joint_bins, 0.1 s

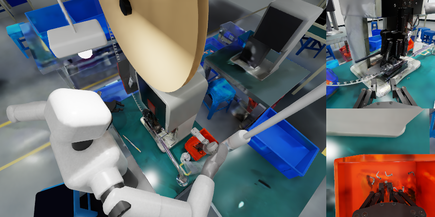R joints 57 42 -71 -67 6 9 58, 520 -190 30, 18 42 -89, 98 4 21, 8. L joints 78 37 -35 -117 -51 -31 -50, 228 283 179, 74 -67 -8, -68 -74 1, 26. Camera 109 -334 1049, 32 43 -84, 80 -60 0

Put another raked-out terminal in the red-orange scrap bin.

128 128 128 128 128 128 128 0 128 128 128 128 128 128 128 91
